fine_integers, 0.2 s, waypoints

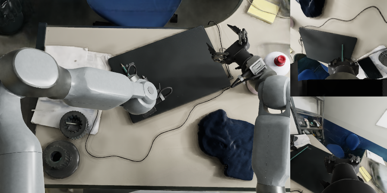R 636 -230 185, 77 44 -47, 61 -72 32, 88. L 496 35 69, 39 2 -92, -53 83 -20, 15. Camera 105 -4 1311, 27 1 -96, 2 -100 0
63624,-23036,18507,-23729,-11329,-15747,8801,49641,3472,6945,-8177,26277,-1391,1511

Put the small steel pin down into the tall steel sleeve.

63627,-23027,18491,-23722,-11341,-15773,8895,48629,5098,10838,-9401,26176,-1503,1484
